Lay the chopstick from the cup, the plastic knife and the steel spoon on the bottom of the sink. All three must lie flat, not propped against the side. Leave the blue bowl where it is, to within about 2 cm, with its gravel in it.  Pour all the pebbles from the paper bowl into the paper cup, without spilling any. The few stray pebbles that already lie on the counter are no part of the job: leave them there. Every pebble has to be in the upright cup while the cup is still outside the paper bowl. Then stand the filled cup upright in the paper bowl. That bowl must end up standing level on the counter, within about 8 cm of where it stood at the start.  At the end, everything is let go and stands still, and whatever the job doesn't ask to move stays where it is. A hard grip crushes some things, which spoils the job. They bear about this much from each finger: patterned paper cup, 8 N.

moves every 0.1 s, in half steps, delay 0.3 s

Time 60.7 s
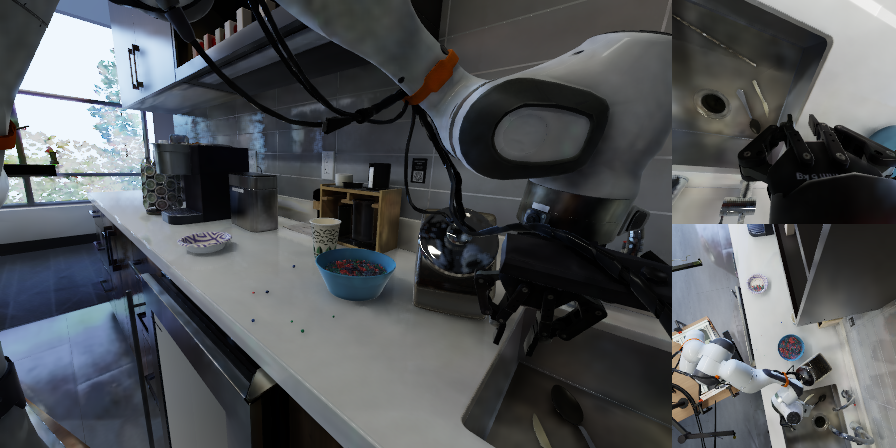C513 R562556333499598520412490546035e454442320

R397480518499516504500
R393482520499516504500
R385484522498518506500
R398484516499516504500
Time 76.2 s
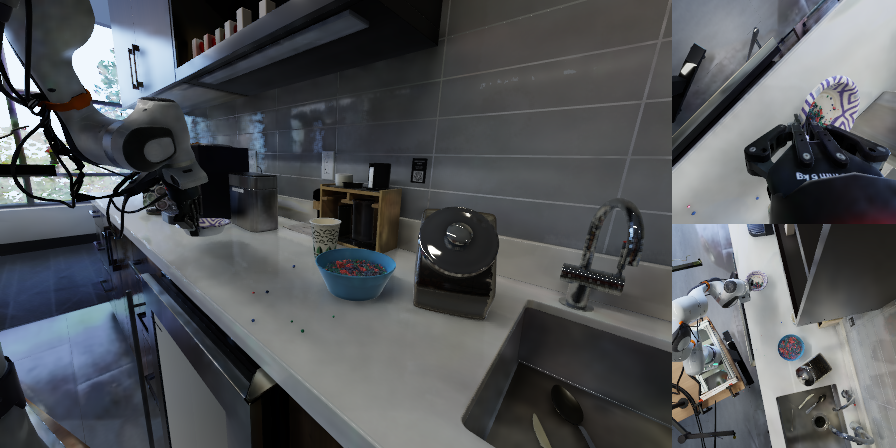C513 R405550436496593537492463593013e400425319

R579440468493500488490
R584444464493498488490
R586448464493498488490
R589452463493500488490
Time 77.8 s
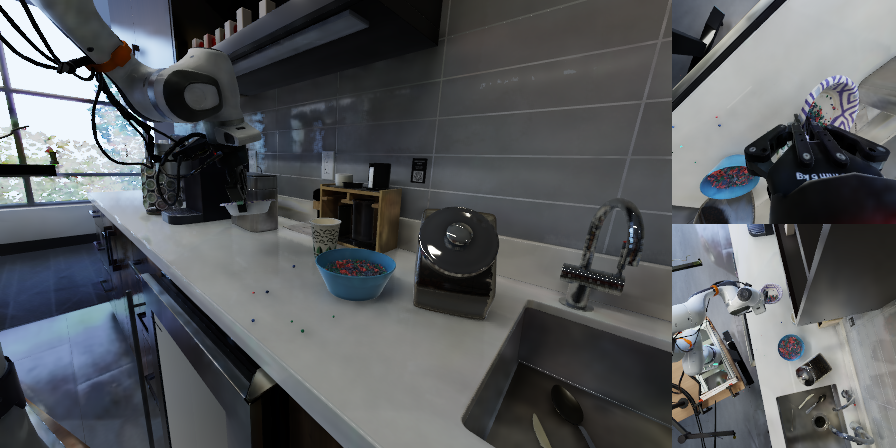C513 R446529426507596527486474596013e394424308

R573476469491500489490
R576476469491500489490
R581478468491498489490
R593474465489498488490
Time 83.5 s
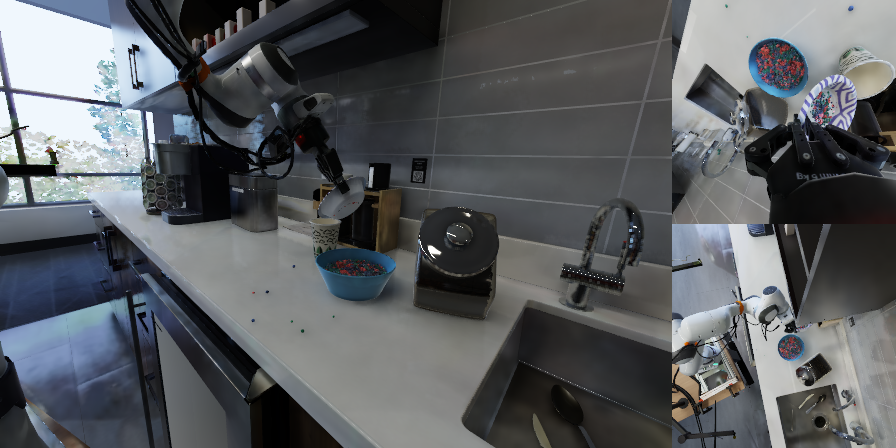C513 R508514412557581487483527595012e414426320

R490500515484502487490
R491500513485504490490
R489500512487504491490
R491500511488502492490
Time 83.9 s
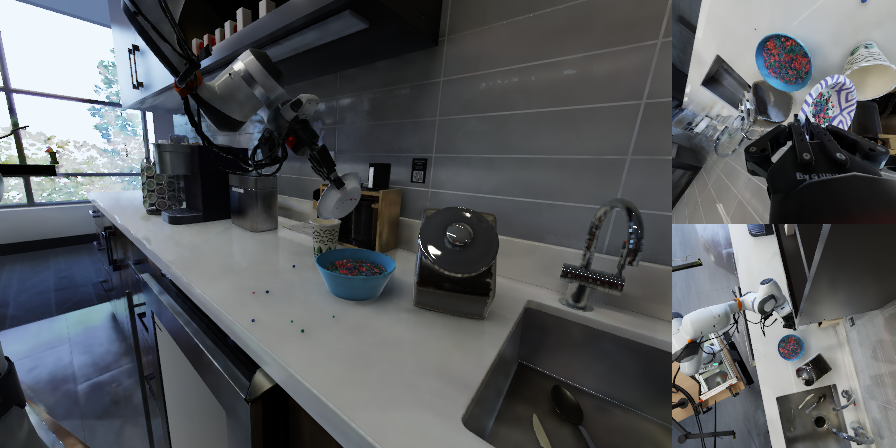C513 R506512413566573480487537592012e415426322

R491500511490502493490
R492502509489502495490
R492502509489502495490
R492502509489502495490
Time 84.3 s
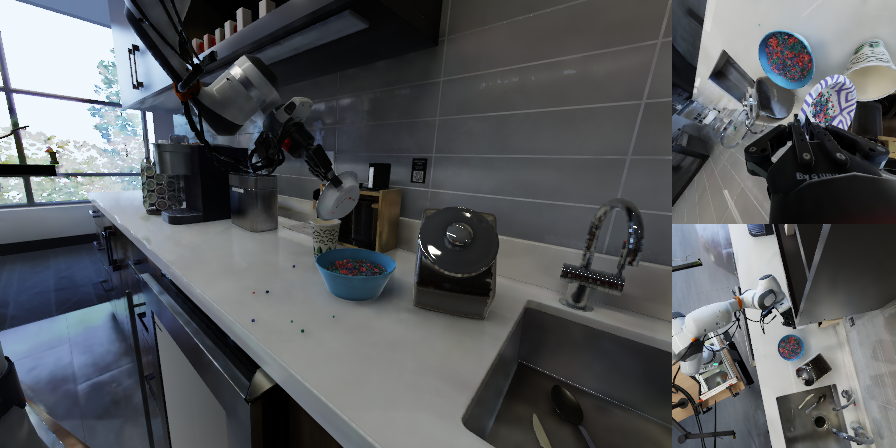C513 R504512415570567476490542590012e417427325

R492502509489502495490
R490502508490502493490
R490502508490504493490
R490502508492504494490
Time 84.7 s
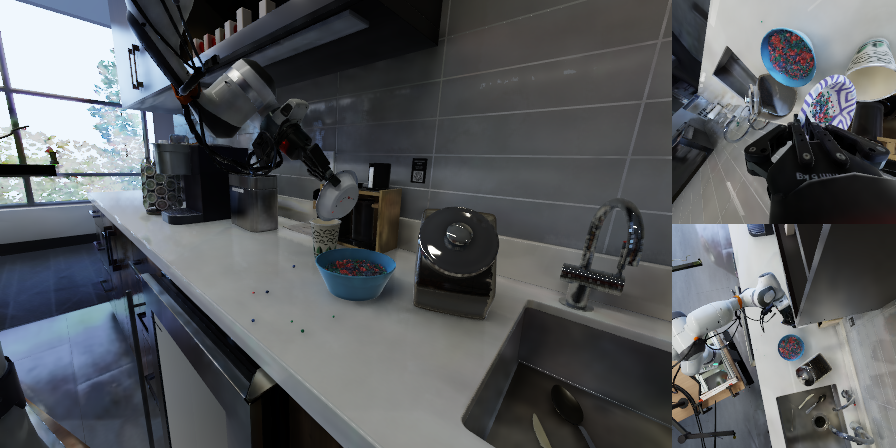C513 R504511416573564474491546588012e418428326

R489502509491502496490
R492502509491502496490
R490502508491502496490
R490502508489502495490
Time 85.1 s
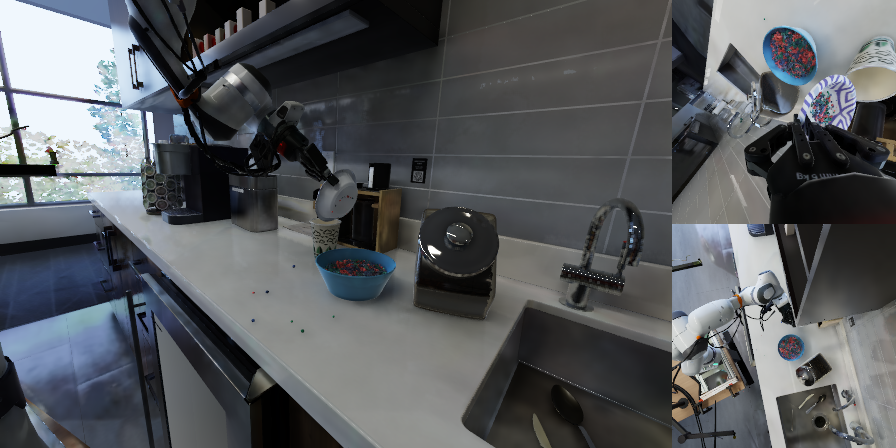C513 R503511417575560472494549587012e419428328

R490502508489502495490
R490504508489502495490
R490504508491504496490
R490504508491504496490
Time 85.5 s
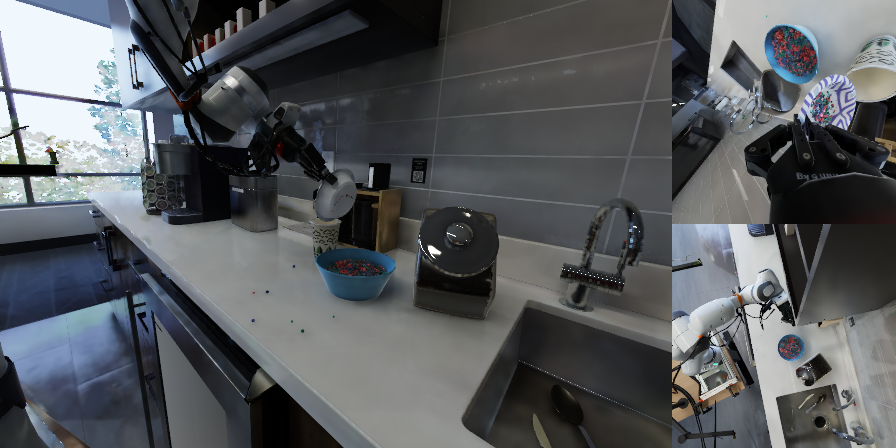C513 R502510417577557470495552586012e420429329

R489502509492502494490
R489502509490502493490
R489502509489502495490
R488504507489502495490
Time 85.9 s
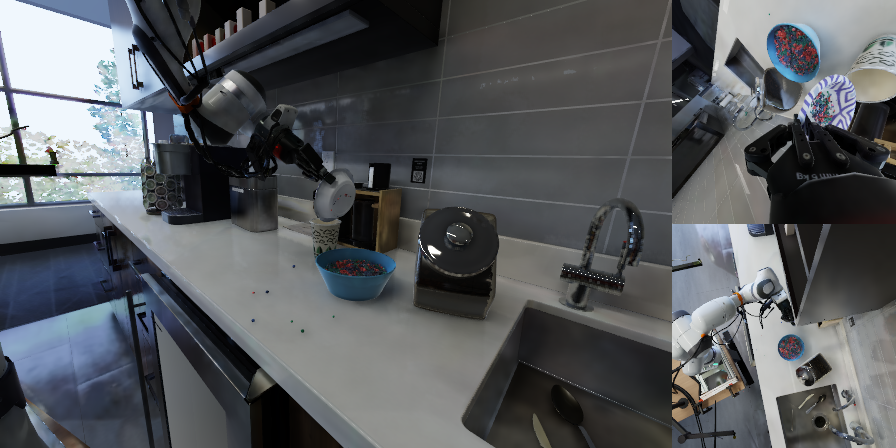C513 R501510418579553469497554584012e421430331

R489504509491502496490
R489504509490504493490
R489502509490504493490
R486504510488504492490
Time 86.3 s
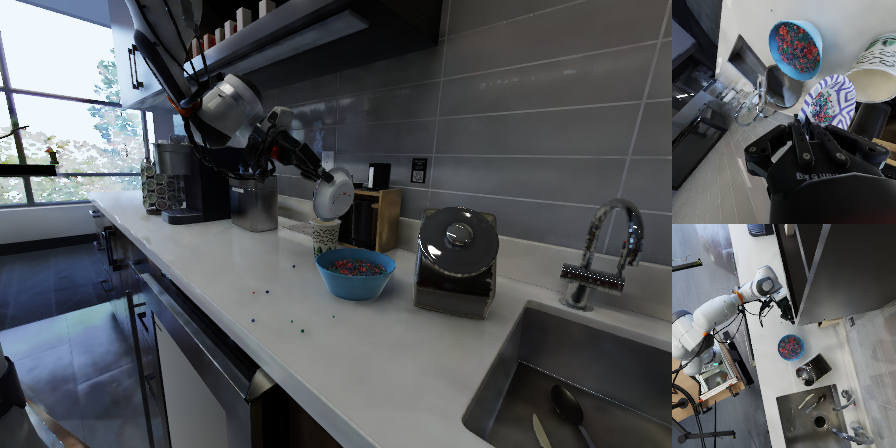C513 R500509419581549467499557582012e422431333

R486504510487502494490
R486504510487502494490
R485504512488502492490
R485502512487504491490
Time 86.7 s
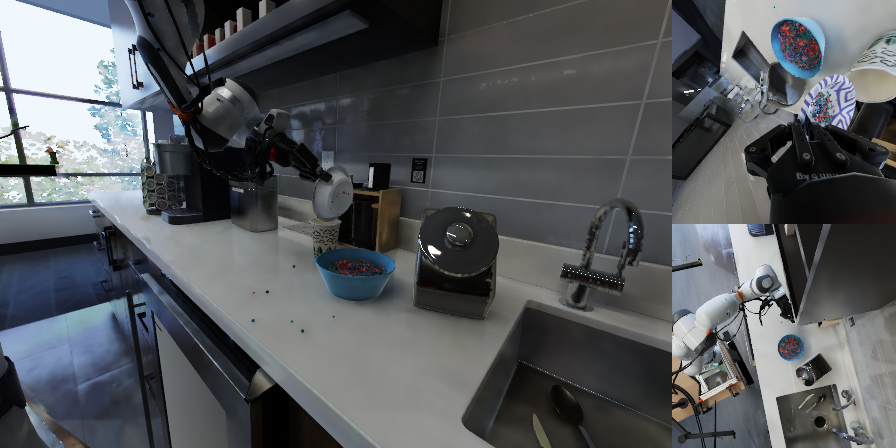C513 R499509420583544465502559581012e423432335

R482504512485504490490
R481504514485504490490
R482506517483502489490
R482506517484502487490
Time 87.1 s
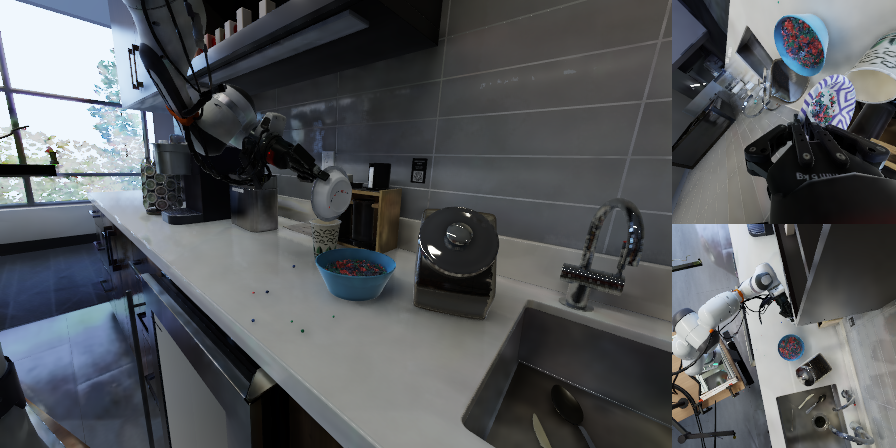C513 R497508421585538464505563578012e424433338

R480506516483504486490
R479506517481504485490
R477508521479504484490
R477510521479504481490
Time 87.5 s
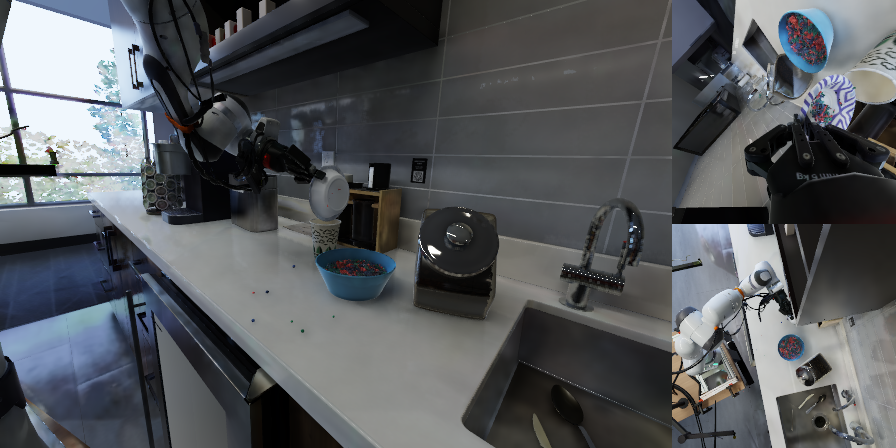C513 R495507423588530462509566574012e425436342

R478512519479504484490
R479514517481506485490
R484512513485506490490
R487510513485506490490
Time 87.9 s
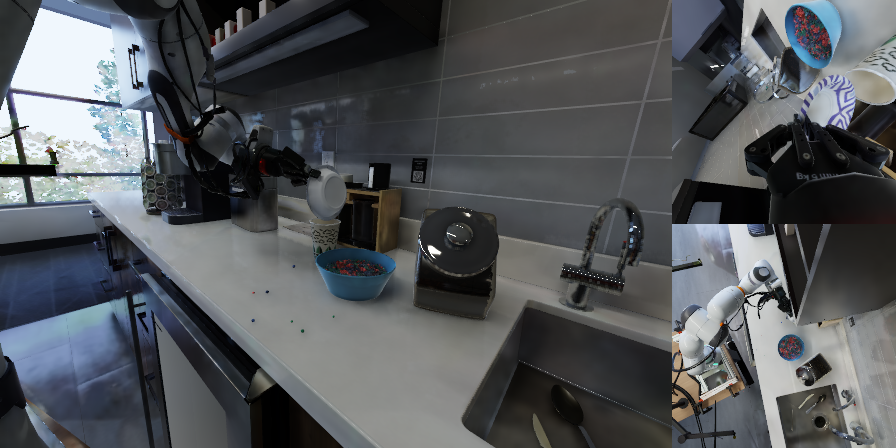C513 R492507426590520460515570569012e426439347

R487508513486504488490
R485508512484504487490
R484510509487504491490
R488510507489504495490
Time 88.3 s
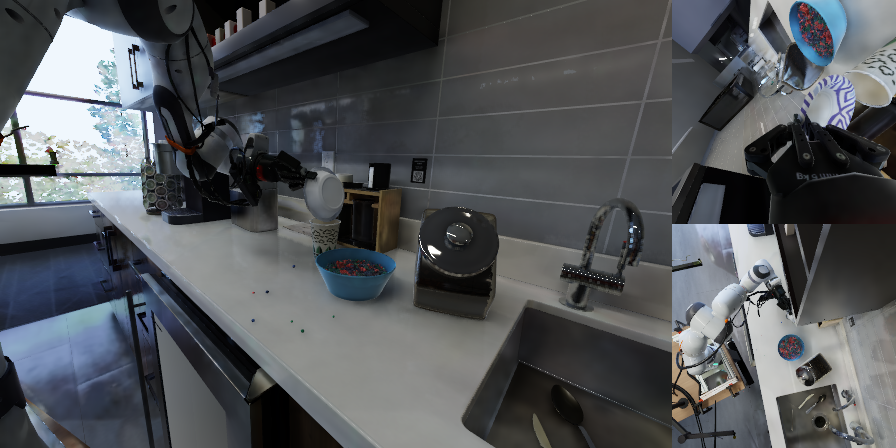C513 R490508428591511459521573565012e426443352

R492506502492506497490
R496504499494506498490
R496502499493504500490
R494504501493504500490
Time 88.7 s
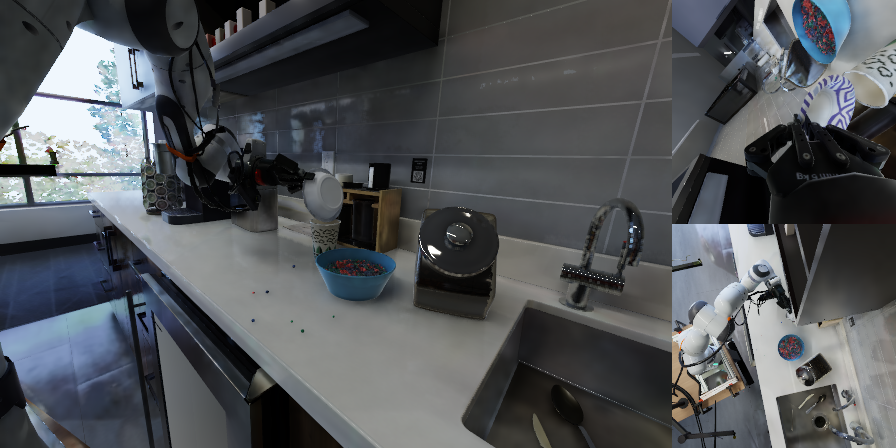C513 R489508429591506459523574563012e426445355

R493506500494504501490
R494506501494502501490
R496504499
hold
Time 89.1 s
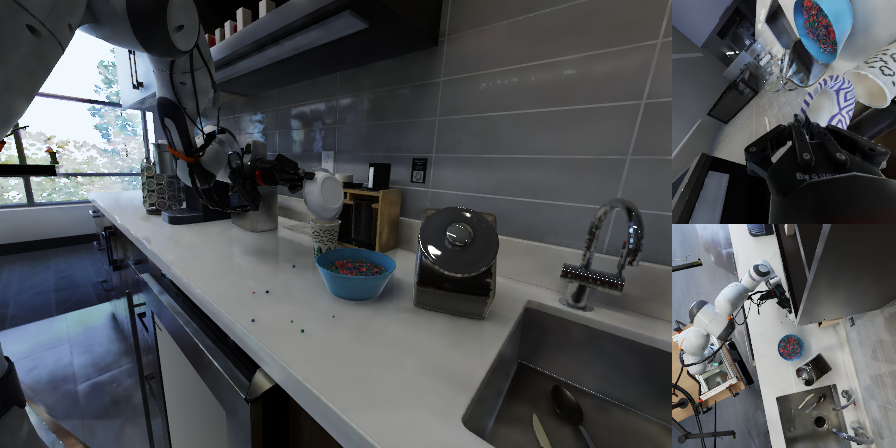C513 R488508429591504458525574562012e426446356

hold
R501498496
R501500496
hold
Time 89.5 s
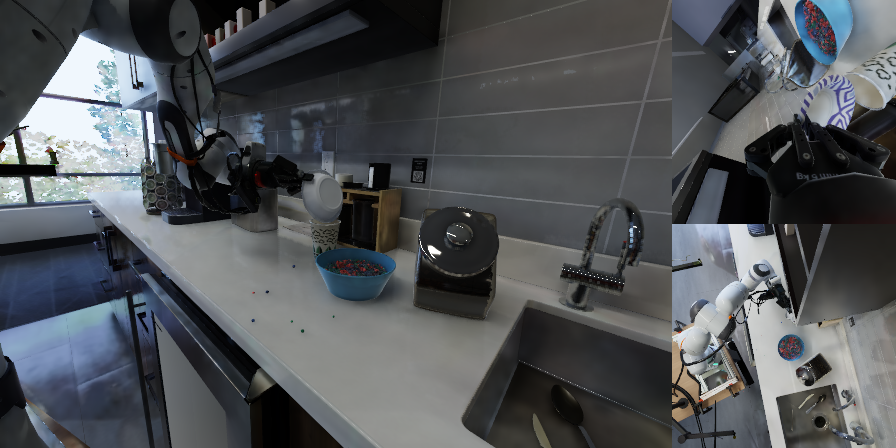C513 R488509429590504457525576560012e426447357

hold
hold
hold
hold
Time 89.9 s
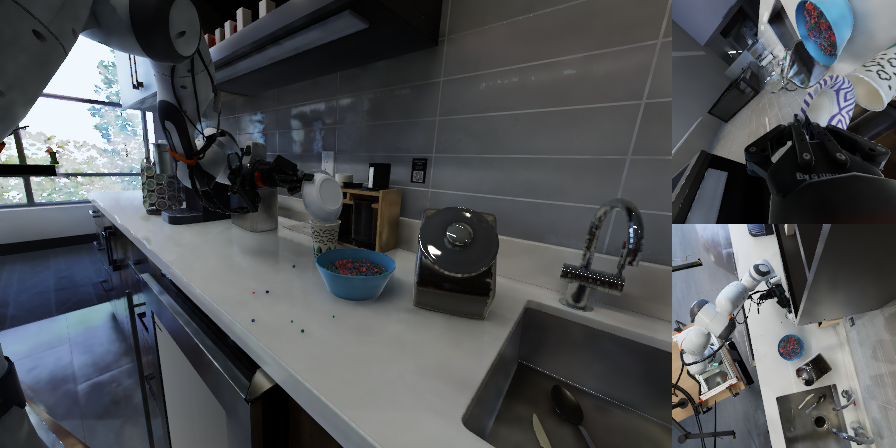C513 R488509429590504457525576560012e425447357

R500484500499496509490
R499472502499490516490
R488456511496482528490
R478444519496476538490
R462452528493470543490
R451464535493468546490
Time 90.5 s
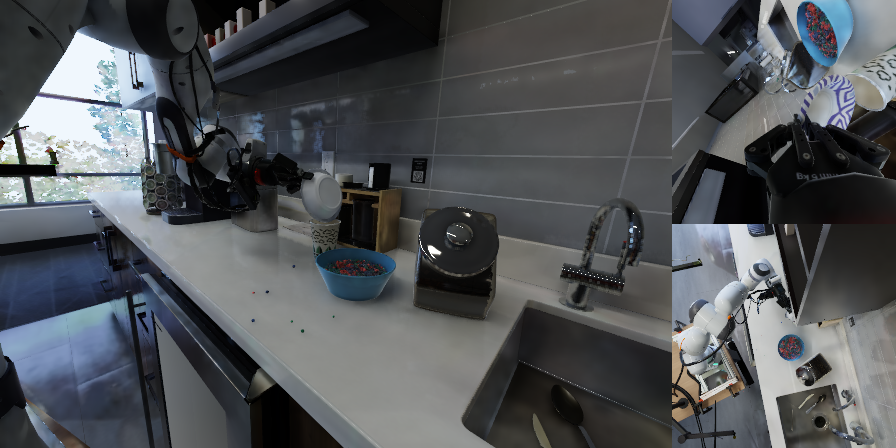C513 R487507430590509458519578559012e424444354

R443488539492466545490
R442506541492466545490
R444522542490466544490
R446530541490468544490
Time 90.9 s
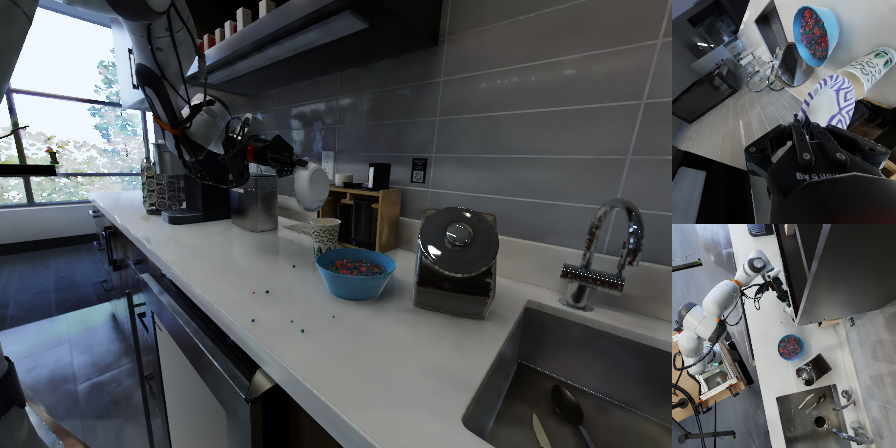C513 R480500436590530470492581558012e421437346

R447536540490468544490
R447538537492468545490
R446540534492470545490
R446542531492470545490
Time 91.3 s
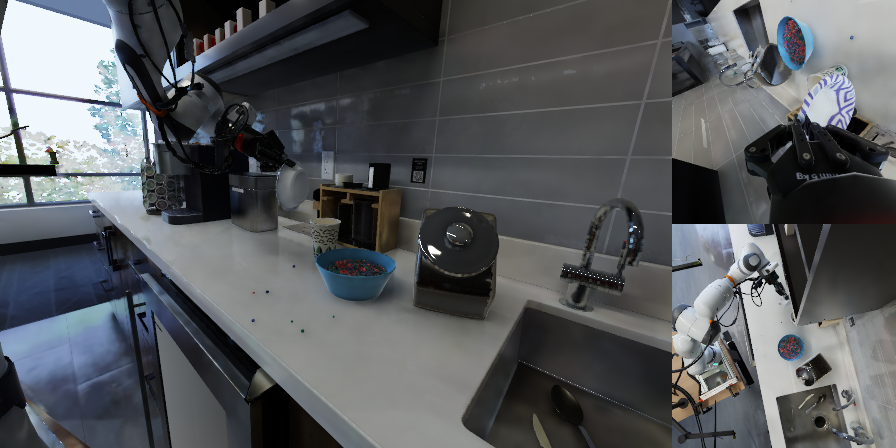C513 R471504443584550482464578551012e418434341

R443544527493470543490
R445548526493470543490
R445550521493470543490
R446552517493470543490
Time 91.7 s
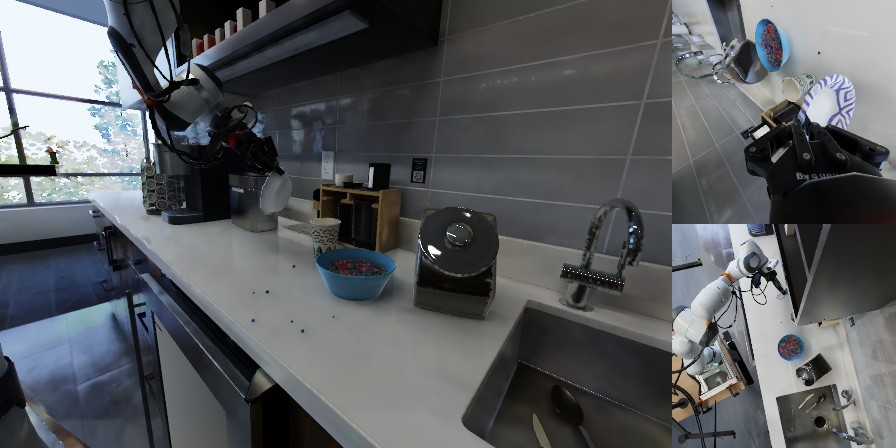C513 R463509448574567490442570542012e418433339

R446556512493470543490
R446558510493470543490
R445560507493470543490
R445562507492470545490
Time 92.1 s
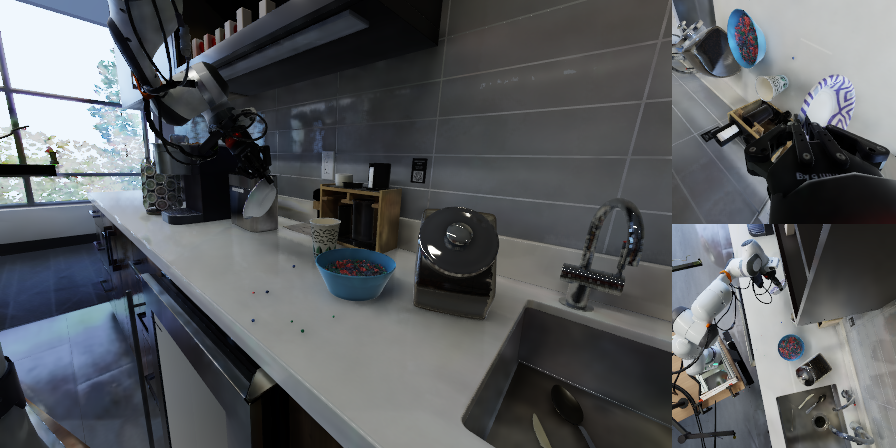C513 R452517453554584497419552528012e420433338

R445566507492470545490
R446570510493470546490
R446572510493470546490
R446572510493472546490
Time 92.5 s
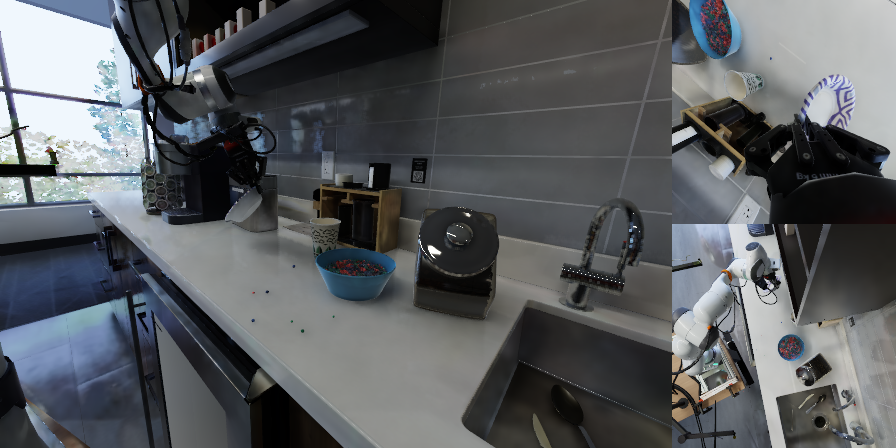C513 R443525454533594500406533513012e422433338

R444572508492472548490
R443572510492472548490
R443570513494472549490
R445566518494472549490
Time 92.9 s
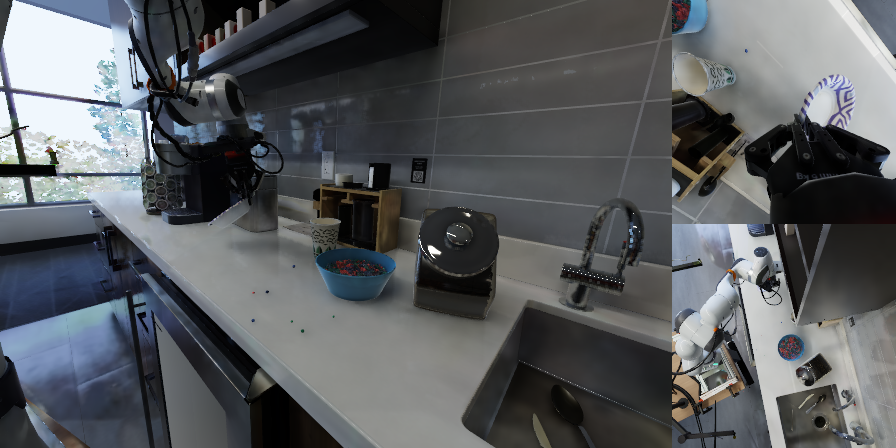C513 R435534455510599499401510498012e427436340

R446566520495472552490
R446566520493472550490
R451566516493474550490
R458560513492476545490
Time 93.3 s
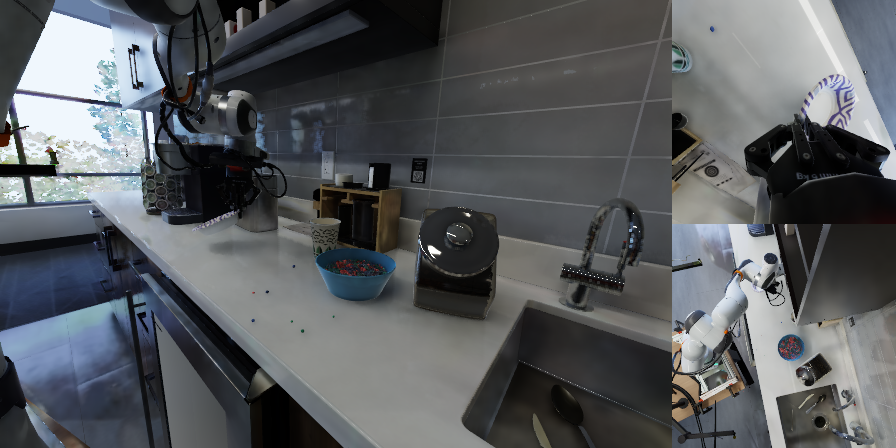C513 R427543455490599495402490485012e434441344

R469544511493482536490
R480536508495488526490
R487528506495492518490
R492522502497494512490
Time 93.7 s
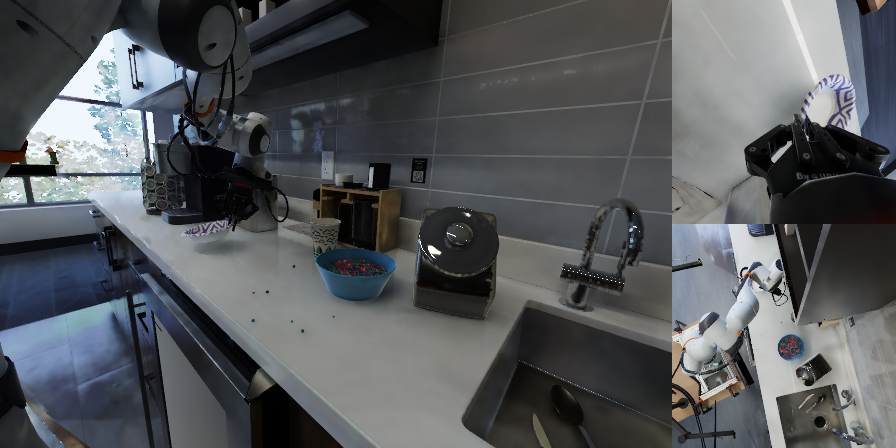C513 R420554457468594489410466472012e443450351

R493518500496496509490
R493516500496496507490
R496516499497498505490
R496518499
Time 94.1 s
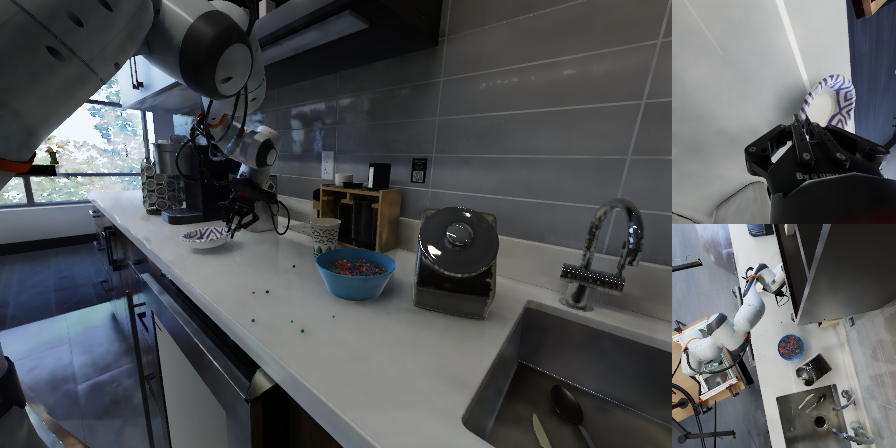C513 R419559458462592487414460469012e447456354

R497520501
R500516500
R501512503
R502510504
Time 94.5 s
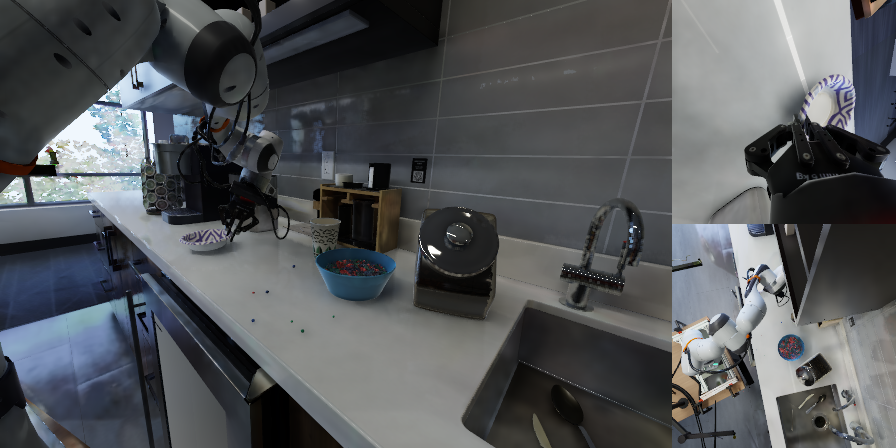C513 R418561457460591486415458469012e448458354

R502508504
R503506502
R503506502
R503506502
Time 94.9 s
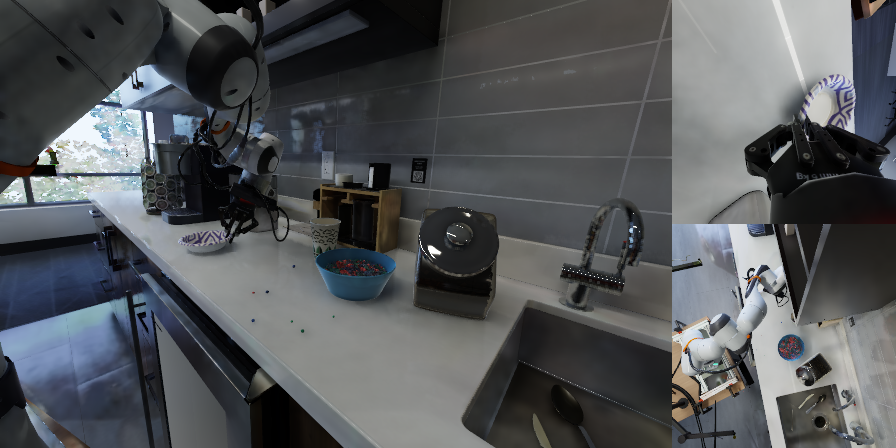C513 R418562457459590486415457469012e449458355

R503506502
R503506502
R503506502
R503506502
R503504499
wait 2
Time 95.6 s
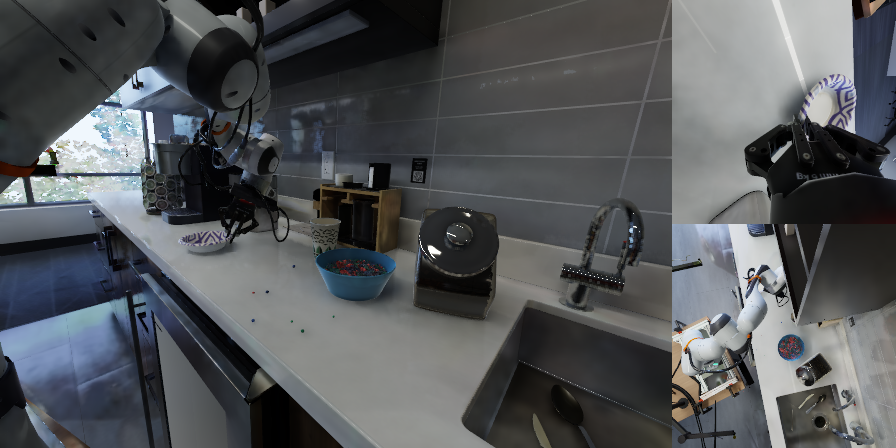C513 R418562458459590486415457469012e449459355

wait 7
R502502497498500499526
R501500498498500499526
R501500498500502500526
R493494500499502502516
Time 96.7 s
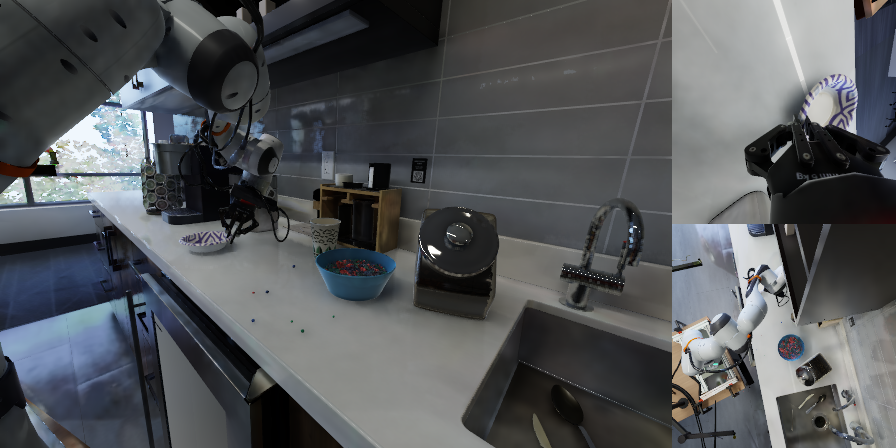C513 R418562458460591486415458469012e449459355

R490490501501502503507
R492492502
R492492502
R493492500
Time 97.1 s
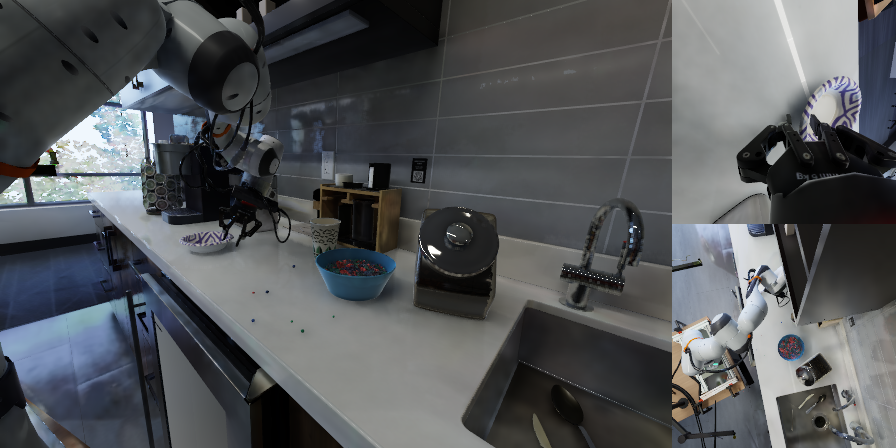C513 R419563457461591485415458469038e449459355

R493492500
R494492501
R497494501
R501496498
R503496499
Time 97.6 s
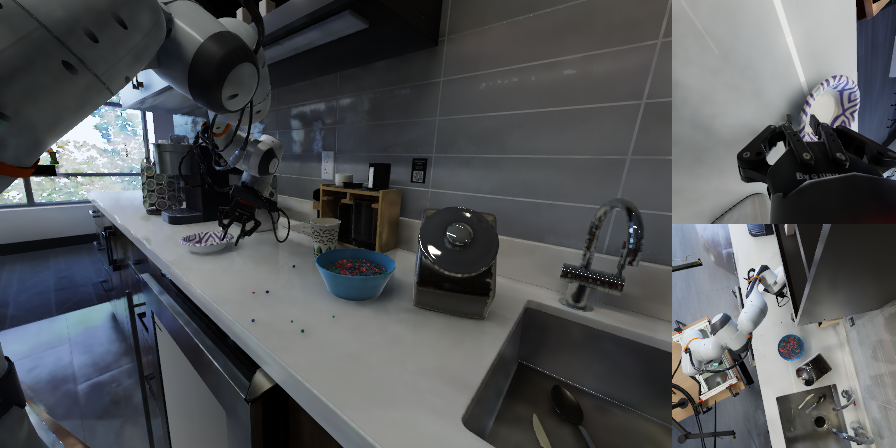C513 R418563458461591485415458469038e449459355

R504498498
R504498498
hold
hold
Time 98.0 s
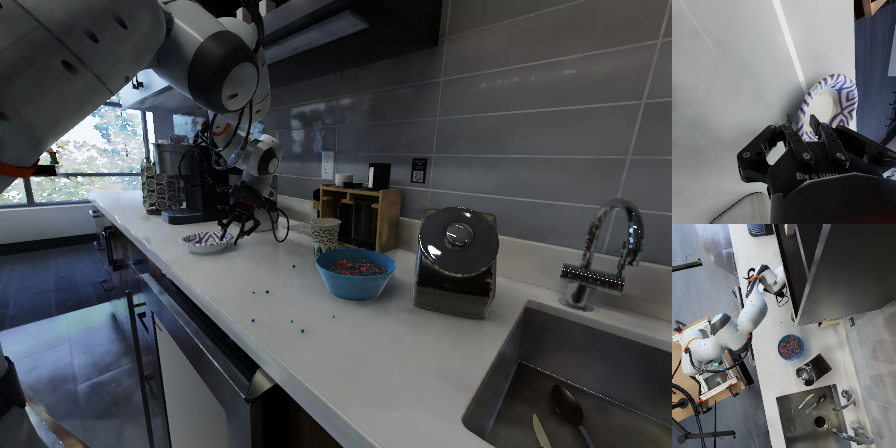C513 R418562458460590485415457469038e449459355

hold
hold
hold
hold
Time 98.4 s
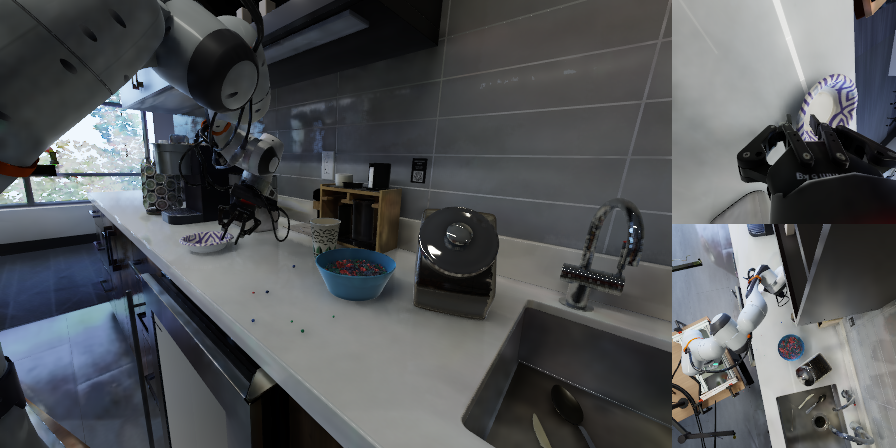C513 R418562458460591486415458470038e449459355

hold
hold
hold
hold
R509478504
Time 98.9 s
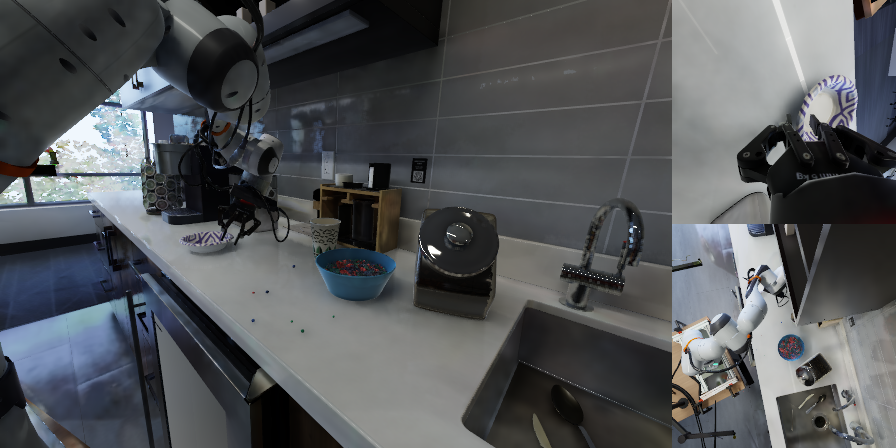C513 R418562458460591486415458470038e448458355

R519454508
R540442493498498499540
R560436478497494498540
R554450473497494498540
R548468472495482489538
R539486471492472480529
R537498469489462469519
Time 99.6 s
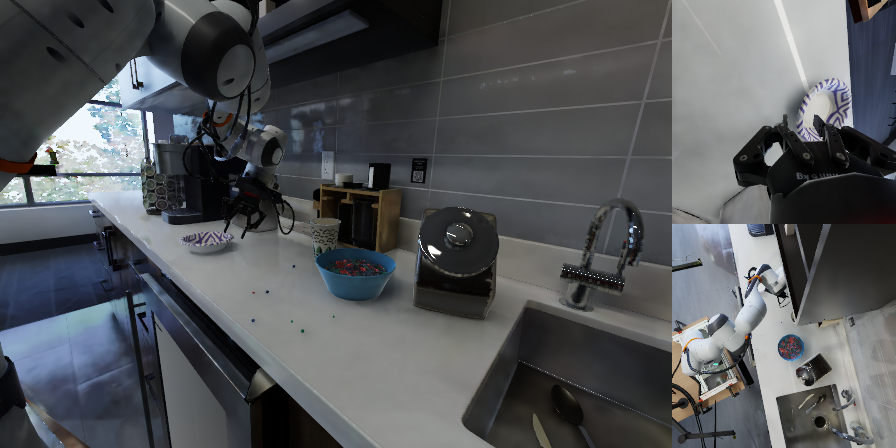C513 R424556457462591487414459470055e448456353

R542502473488458463510
R547502476490458460500
R553500478490458460500
R556500477489458459500
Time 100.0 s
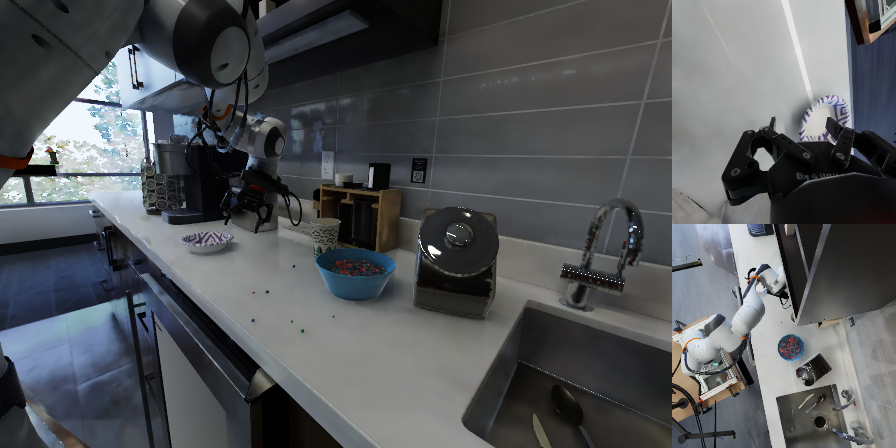C513 R430553451474594480415467459088e446452351

R558500474489456459500
R557502473489456459500
R556502470489458459500
R556502470487458458500
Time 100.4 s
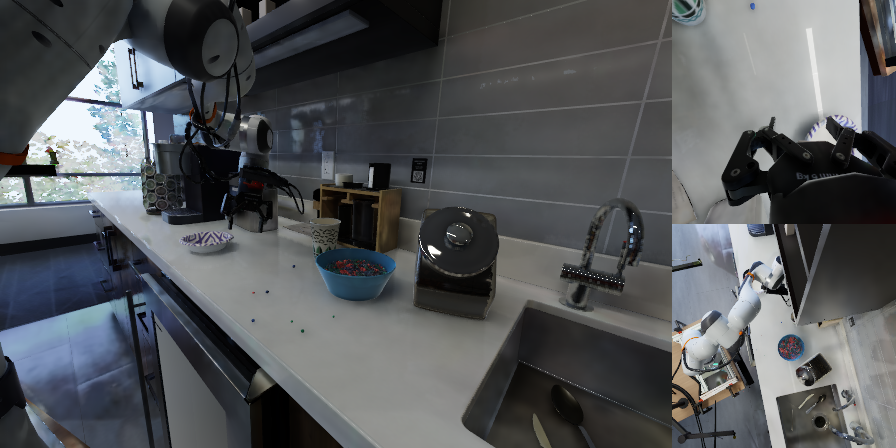C513 R435554449493596474419480445088e441451353

R557500468487458458500
R556498470488458456500
R555498472490458457500
R554496473490456457500
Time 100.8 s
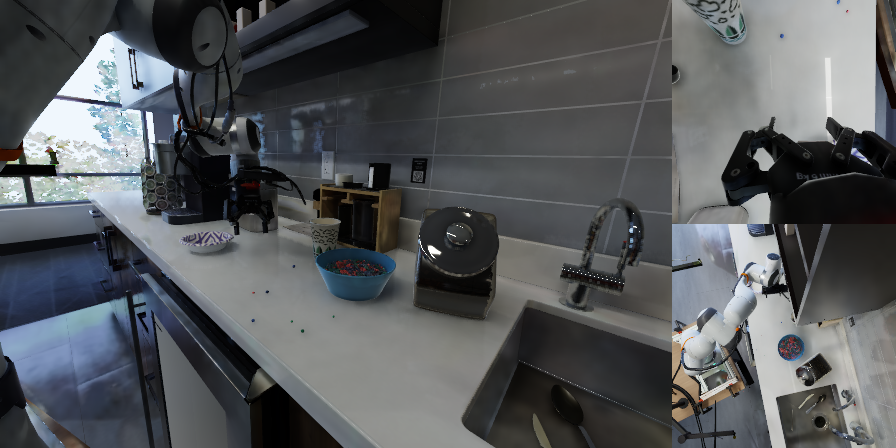C513 R443555445520594471431493428088e436448353

R552496477492456458500
R550496483492456458500
R549496484493456460500
R547494488492456461500
